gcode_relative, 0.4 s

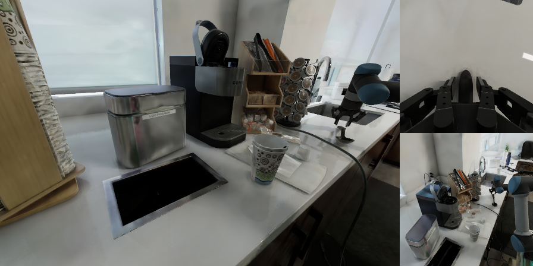R 485 -595 37, 11 -37 -92, -95 -32 2, 35. Camera 279 493 305, 74 -54 -40, -58 -81 3

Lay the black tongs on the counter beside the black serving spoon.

G91 G1 X0.1 Y0.2 Z1.4
